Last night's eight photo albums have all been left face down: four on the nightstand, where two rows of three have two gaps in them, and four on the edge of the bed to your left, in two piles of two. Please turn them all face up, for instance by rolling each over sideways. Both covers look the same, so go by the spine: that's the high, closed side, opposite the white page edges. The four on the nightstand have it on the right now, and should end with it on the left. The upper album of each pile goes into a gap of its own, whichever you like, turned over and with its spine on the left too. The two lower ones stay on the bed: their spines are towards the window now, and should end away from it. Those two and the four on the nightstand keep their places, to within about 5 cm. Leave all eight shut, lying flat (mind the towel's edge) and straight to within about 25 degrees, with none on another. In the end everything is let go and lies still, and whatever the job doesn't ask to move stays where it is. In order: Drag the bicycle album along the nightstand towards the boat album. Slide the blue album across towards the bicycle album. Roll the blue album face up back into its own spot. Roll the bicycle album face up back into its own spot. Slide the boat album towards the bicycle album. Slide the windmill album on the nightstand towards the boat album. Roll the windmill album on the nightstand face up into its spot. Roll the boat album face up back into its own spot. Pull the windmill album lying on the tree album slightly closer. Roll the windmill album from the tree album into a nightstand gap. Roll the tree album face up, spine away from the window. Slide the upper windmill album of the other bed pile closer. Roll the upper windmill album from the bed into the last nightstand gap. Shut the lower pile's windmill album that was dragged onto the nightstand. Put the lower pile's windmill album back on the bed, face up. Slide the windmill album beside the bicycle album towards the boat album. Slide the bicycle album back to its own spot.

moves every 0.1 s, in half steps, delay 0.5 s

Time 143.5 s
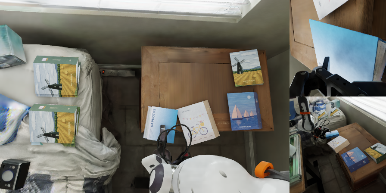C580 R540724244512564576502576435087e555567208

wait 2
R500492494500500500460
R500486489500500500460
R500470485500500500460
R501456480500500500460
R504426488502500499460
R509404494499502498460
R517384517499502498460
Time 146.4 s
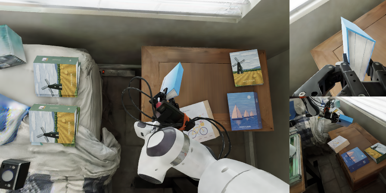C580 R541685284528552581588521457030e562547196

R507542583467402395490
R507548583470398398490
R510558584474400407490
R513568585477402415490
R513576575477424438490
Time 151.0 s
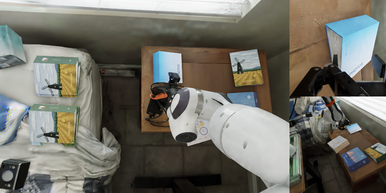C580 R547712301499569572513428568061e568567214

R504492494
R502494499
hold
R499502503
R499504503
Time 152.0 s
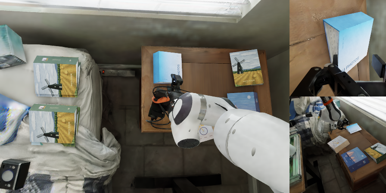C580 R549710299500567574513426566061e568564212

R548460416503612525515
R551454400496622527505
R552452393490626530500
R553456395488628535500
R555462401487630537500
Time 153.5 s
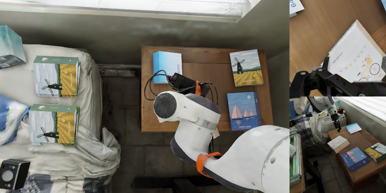C580 R569700265545589500571463441087e577549203

R505488457494642517500
R504490462491642514500
R504492466488642513500
R504494468486642512500
R506498472481642512500
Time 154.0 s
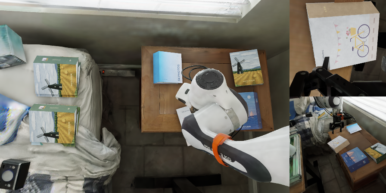C580 R574699255516594471502470405087e587546201

R510500477478642511500
R513504480476642510500e543494483
R518508480472640511500e544494480
R522512480470640512500
R529514482469638514500
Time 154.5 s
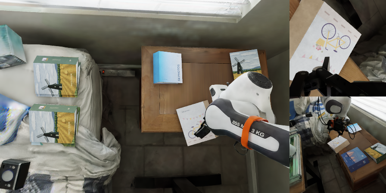C580 R577699245476590462430457442087e598545199

R538522481472638517500
R540528482476638520500
R545542482489634522500
R547554483503626518500
R545564489520602503500
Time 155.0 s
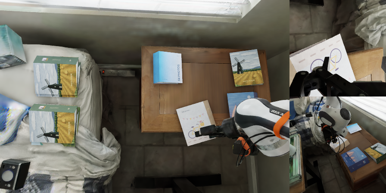C580 R579701237441578482420446525087e608545196

R539560495520570492500
R535564501527560481500
R531564518536548466500
R528568528545542450500
R532568526541530441500
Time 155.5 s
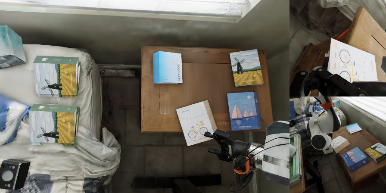C580 R584705232433567532475439576087e621548192

R535568523532522435500
R531556513519512451500
R526542507508506467500
R525532503501502480500
R529526502498502484500
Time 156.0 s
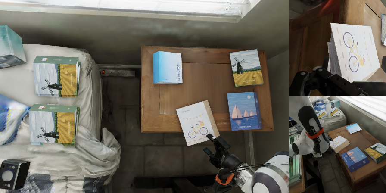C580 R587713234461564566488425565087e631556194

R529524502497502486500
R529522502497502486500
R520520501498502490500
R511516500
R502512499
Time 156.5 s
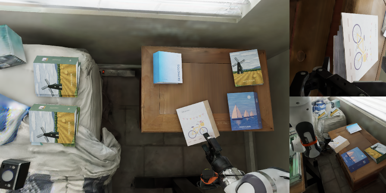C580 R587717235474562574479422559087e632563199

R497508499
hold
hold
hold
R503496501
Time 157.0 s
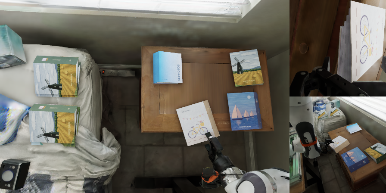C580 R591720236478565573474424560087e631563200

R503496501
R503496501
R502496499
R502496499
R498504512500498500500
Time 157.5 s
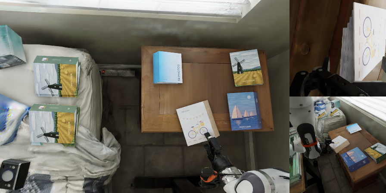C580 R591721236479565573475424560087e631565201

R497510525
R493520535498496501500
R485528543499494503500
R476530542497494503500
R471528540495496504500
R474524526493496503500
R479518513493498503500
R484512504493498503500
R487510501493498503500
R488508498493498503500
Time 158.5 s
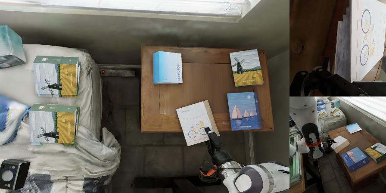C580 R591723243478562575473422557087e631567203

R488508498493498503500
R489506500493500505500
R492504501
R496502501
hold
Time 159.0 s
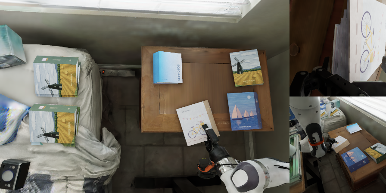C580 R590724245478563574472423557087e630568205

hold
hold
hold
R502494495502498499460
R504486490502498499460
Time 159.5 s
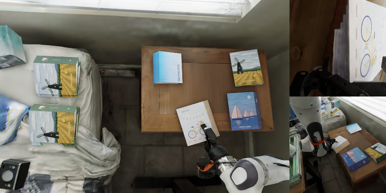C580 R588725245477565572474424559087e629568205

R507468486502498499460
R509448484502498499460
R510414492502500499460
R510384503502500499460
R505358528501500497460
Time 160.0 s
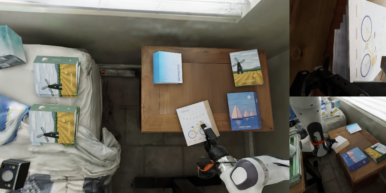C580 R588725245476565572474424560075e629567205

R498342550501500497460
R496356545506476498460
R493378526512452497460
R494402507512426497467
R495420493510414498473
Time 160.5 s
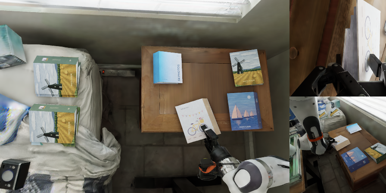C580 R587715245476565572475424560046e626559200

R491424499503408497474
R484422509497406493474
R471420514485404484490
R458420514477404475490
R445424513470404458490
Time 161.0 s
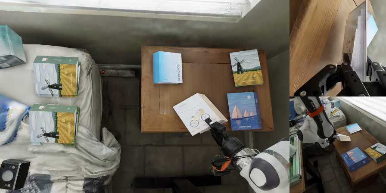C580 R585696252454561564459421546027e616543190

R435428509469406444490
R426434504471410428490
R422440499476414417490
R425454491486420406490
R434464485497426400490
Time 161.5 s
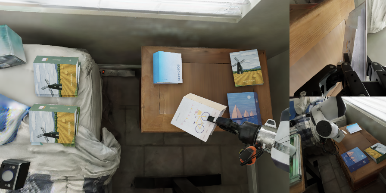C580 R582685256432570523433428519027e610538185

R441480481513430398490
R449490480525432400490
R456504481539434409490
R464512486548432416490
R474522489556432430490
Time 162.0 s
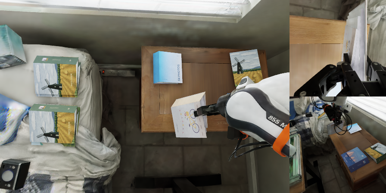C580 R564675260475595484406472480027e593533183

R481534490559430442490
R491542495556432458490
R506536498541448473490
R510538503539448480490
R512542513537440485490
